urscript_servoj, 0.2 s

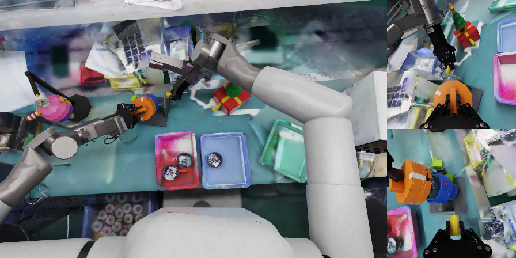R joints 88 5 -110 -55 69 35 43, 479 113 117, -8 52 -85, 97 -14 -17, 18. L joints -83 93 113 -120 -30 -9 -16, 394 216 176, 55 -67 -50, -81 -30 -50, 12. Camera 138 3 855, 27 4 -96, 1 -100 -4
servoj([1.5348, 0.0904, -1.9194, -0.9659, 1.2124, 0.6045, 0.7582]) # right
rq_move(190) # right
servoj([-1.4474, 1.6302, 1.9731, -2.0907, -0.5161, -0.1500, -0.2827]) # left
rq_move(212) # left

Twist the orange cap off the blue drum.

rq_move(255) # right
servoj([-1.4601, 1.6898, 1.9542, -2.1279, -0.5353, -0.1232, -0.3440]) # left
rq_move(255) # left
